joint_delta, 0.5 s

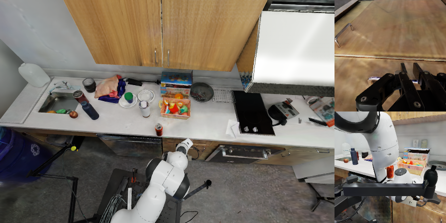R joints -15 45 3 -121 -18 194 -10, 646 -94 64, 46 -1 -89, -23 96 -13, 20. Camera 188 -96 1340, 49 18 -85, 36 -93 1

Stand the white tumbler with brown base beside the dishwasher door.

R457318560402498285496543
